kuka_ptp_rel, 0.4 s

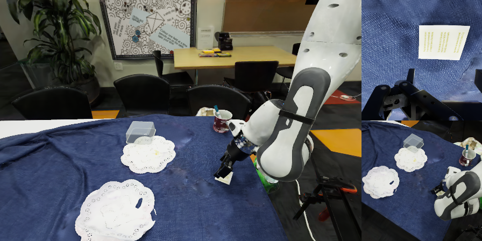R joints -29 46 13 -137 7 205 -23, 519 -136 41, 39 -4 -92, 12 99 1, 82. Camera 507 347 588, 27 -78 -57, -95 -32 -1

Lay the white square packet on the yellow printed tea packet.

PTP_REL {A1 -0.14, A2 -0.04, A3 0.19, A4 -0.13, A5 0.29, A6 0.05, A7 -0.31}
GRIP(82.6)
